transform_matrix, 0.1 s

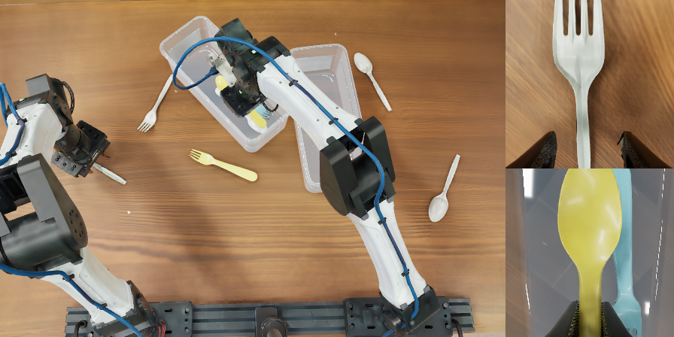R 451 44 52, 18 16 -97, 65 -76 -1, 13. L 327 365 33, 0 -2 -100, 85 -53 1, 41. Camera 21 29 903, 31 0 -95, -2 -100 0
right matrix: 0.741 0.648 0.177 0.451 0.628 -0.761 0.162 0.044 0.240 -0.009 -0.971 0.052; gripper: 0.013
left matrix: 0.528 0.849 0.004 0.327 0.849 -0.528 -0.021 0.365 -0.016 0.014 -1.000 0.033; gripper: 0.041

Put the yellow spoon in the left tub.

right matrix: 0.736 0.649 0.191 0.454 0.625 -0.760 0.178 0.050 0.260 -0.012 -0.965 0.049; gripper: 0.000
left matrix: 0.528 0.849 -0.022 0.322 0.849 -0.528 -0.005 0.368 -0.016 -0.016 -1.000 0.021; gripper: 0.042
